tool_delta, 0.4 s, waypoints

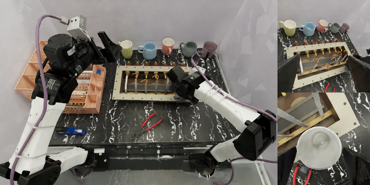R 222 680 396, 37 76 53, 83 -1 -56, 91. L -122 396 428, 41 14 90, 86 -38 -34, 91. Camera 847, -2 86 51, 100 2 0

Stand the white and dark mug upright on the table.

R494500513501498498463 L500500500
